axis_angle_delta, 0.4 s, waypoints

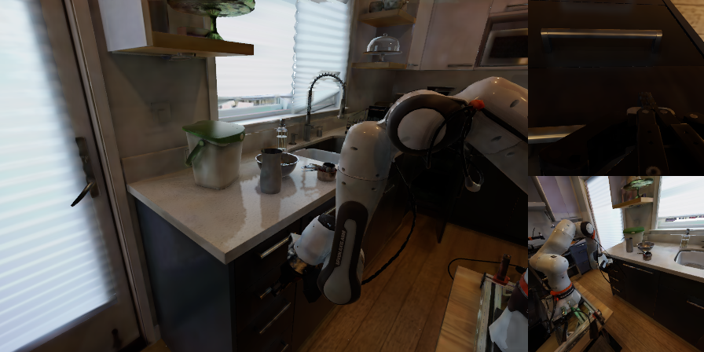R 569 156 -241, 42 12 -90, -4 99 11, 0. Camera 173 661 417, 62 -69 -36, -74 -67 1

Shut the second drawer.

position: -6.1 0.1 1.8; rotation: 0.01 0.99 0.10 6.0; gripper: 4.0
